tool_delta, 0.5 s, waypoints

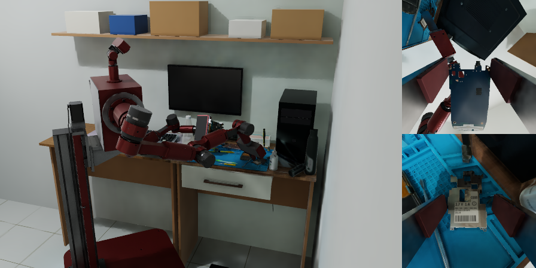R 318 827 1848, 46 82 33, 60 -1 -80, 64. L 110 682 1947, 91 -14 -40, 12 -83 55, 55. Camera 848, 0 34 94, 100 0 0

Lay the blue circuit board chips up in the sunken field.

R511491470505497505498 L500500500500500500488
